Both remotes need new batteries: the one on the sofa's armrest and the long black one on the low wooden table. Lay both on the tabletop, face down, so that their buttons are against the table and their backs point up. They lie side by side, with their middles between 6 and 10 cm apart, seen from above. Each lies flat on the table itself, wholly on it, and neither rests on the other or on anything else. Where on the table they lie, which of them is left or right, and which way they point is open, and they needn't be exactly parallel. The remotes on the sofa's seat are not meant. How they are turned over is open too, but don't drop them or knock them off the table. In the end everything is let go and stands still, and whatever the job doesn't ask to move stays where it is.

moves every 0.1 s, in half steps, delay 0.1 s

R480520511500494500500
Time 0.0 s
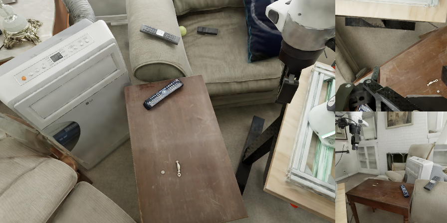C563 R568617323520598494463502407084e670520312

R459538520499486498500
R459542522499486498500
R448552531499482496500
R439556536499480496500
R428560544499476496500
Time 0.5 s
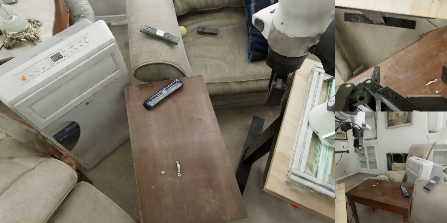C563 R564623324520598494467501406084e664517313

R440546537499480496500
R439550539498480494500
R434552539499478496500
R427558543499476496500
R440546537499482496500
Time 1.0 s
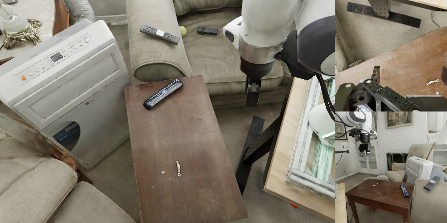C563 R554632329522598497478502402084e646512318

R437550537499480496500
R433554541499478496500
R427560543498476497500
R440550537498482497500
R439554539498480497500
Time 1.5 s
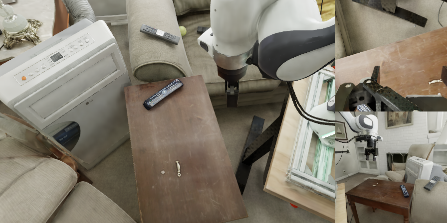C563 R543643335524597499491502400084e627512324

R434556542500478497500
R427560543500476497500
R439550536500482497500
R437554537499480498500
R433556541499478498500
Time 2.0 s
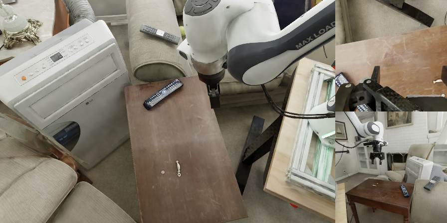C563 R533652340526597502501501400084e611516330

R428562544499476498500
R440550537499480498500
R437554537500480497500
R434556539500478497500
R425562544500476497500
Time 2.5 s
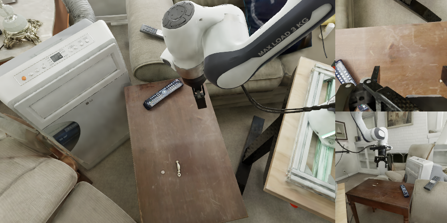C563 R524661345527596504513501401084e598522335

R437552537499480498500
R436556538499480498500
R433558538500478497500
R426564541502476499500
R439552536502480499500
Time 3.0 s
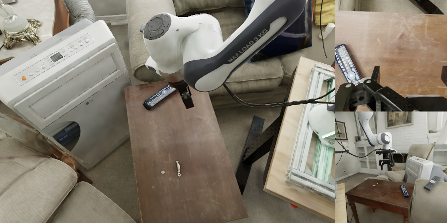C563 R513671350528596507524500403084e587531340

R436556535500480497500
R435558537500478497500
R427562540502476496500
R441550534503480498500
R441552534503478495500
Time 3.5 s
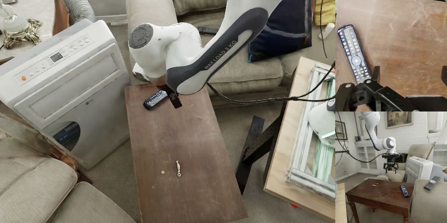C563 R503681356527596510534500406084e577541343

R437554537503476495500
R431558542503474495500
R443548535503480495500
R445552536505480493500
R440554537505478493500
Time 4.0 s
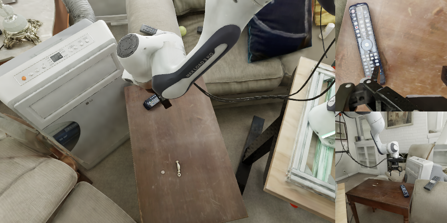C563 R493690360526596513544500410084e569552345

R437554540505476493500
R443548535505480493500
R449544533505482493500
R457536529505484493500
R463530527503486495500
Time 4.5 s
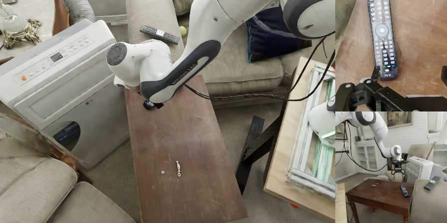C563 R484700365526595517554500416084e563566346

R467524523503486495500
R473518521503488495500
R478514520505490496500
R481512518505490496500
R484512518505490496500
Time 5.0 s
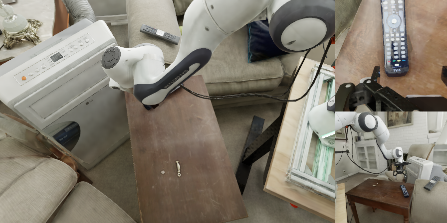C563 R479704367526595518558500418084e560574346

R485510517503490495500
R488508517503492495500
R491504515505492496500
R494502512505494496500
R499500511505494496500
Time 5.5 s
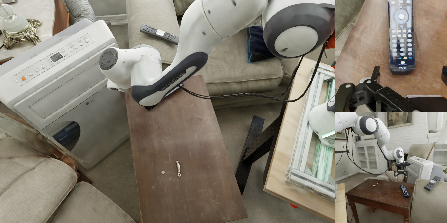C563 R476706368526595518560500420084e560578346

R500498510505496496500
R503496510503496495500
R503496510503496495500
R501498507505496496500
R499500506
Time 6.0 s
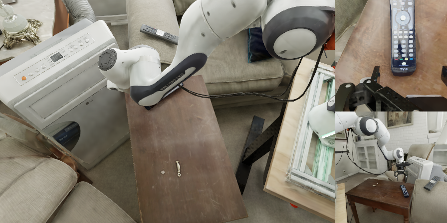C563 R476706369526594519560500420084e559579346

hold
hold
hold
hold
hold
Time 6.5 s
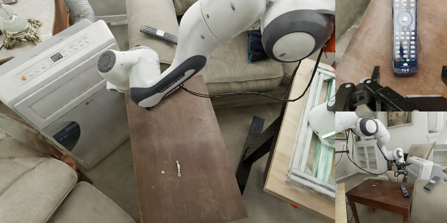C563 R476706370527594522561500421084e559580345

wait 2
R507528502
R512556506500498497500
R511556507
R507572509
R504580512
R500574510
R496566508
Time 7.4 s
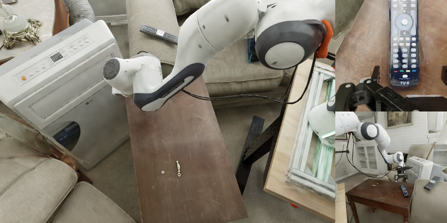C563 R480715371530593522562498421084e558586345

R489544506
R485524504
R483510501
R484504500
R487504500
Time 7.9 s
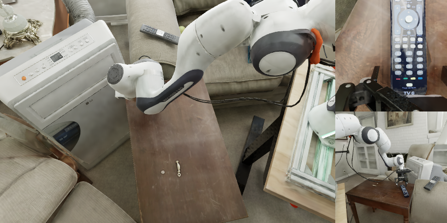C563 R481723372530593522562499421084e558592345

R489504499
R492504499500498503460
R494504499500500503460
R497504500501500502460
R500502500500500500460
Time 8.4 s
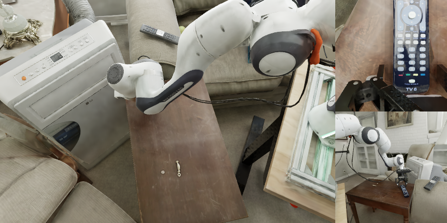C563 R479723372528593522562500422067e558592345

R500500500500500500460
R503502500500500500460
R506470501500502500460
R506438501500500500460
R509388498497500502460
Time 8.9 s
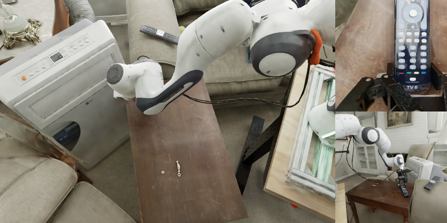C563 R478723372528593522563500422050e558591345

R513344494495500504490
R524314489491498505490
R533352484490498503490
R544352475485498504490
R554354465480496511490
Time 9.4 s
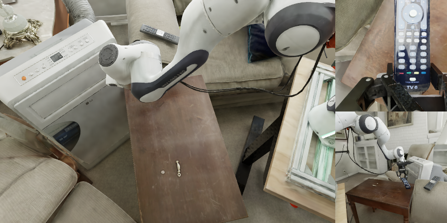C563 R474701374523595523564504423050e561574346

R555340456474494516490
R554372462479496512490
R560360457476494514490
R561356449472492520490
R562342440466488527490
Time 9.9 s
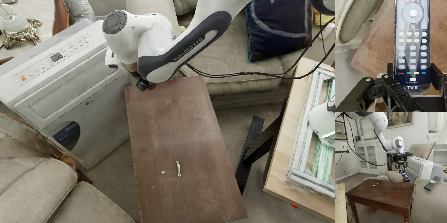C563 R476679370512598514566502425050e570553349

R559374453473492521490
R565366453473490524490
R566372448468488528490
R564366439462486533490
R568370441461486534490
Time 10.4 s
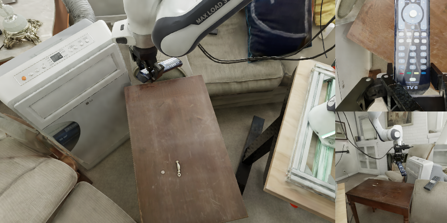C563 R479657362495600495571500430050e586535351

R570378444463484534490
R569400442463484534490
R566420442463484534490
R562442443463484534490
R558458444463486534490
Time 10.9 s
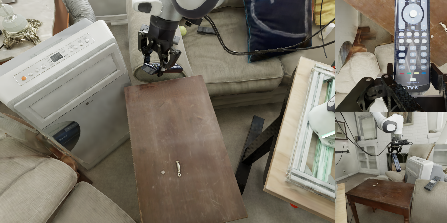C563 R485638353475591466578498437050e602523349

R555476444462484533490
R555488441460484530490
R553502438457482529490
R547510437455482530490
R540526435452482530490
